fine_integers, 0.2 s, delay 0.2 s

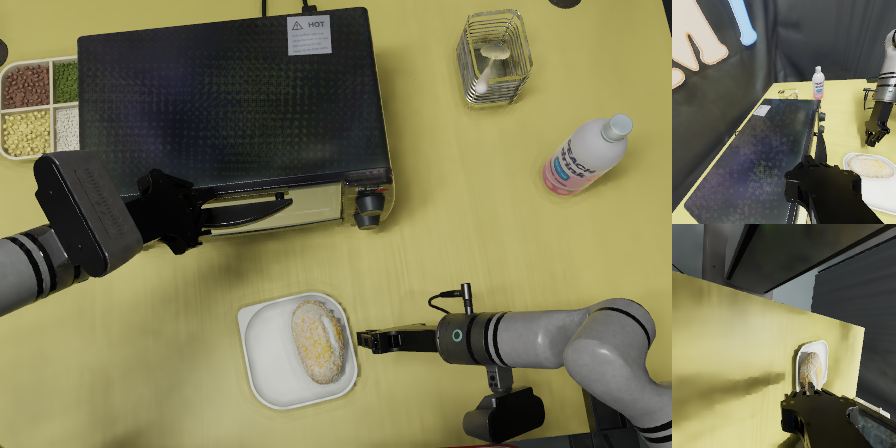R 210 -23 60, 10 64 -76, -14 77 63, 11. L 362 153 229, 45 -57 -68, -88 -40 -25, 0. Camera 166 24 869, 24 -2 -97, -7 -100 0
21049,-2262,5960,-1462,28236,10148,1136,36229,15281,22946,21902,-15782,11242,0

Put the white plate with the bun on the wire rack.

21104,-1842,4603,-1364,28211,10213,1060,36214,15266,22948,21896,-15803,11258,0
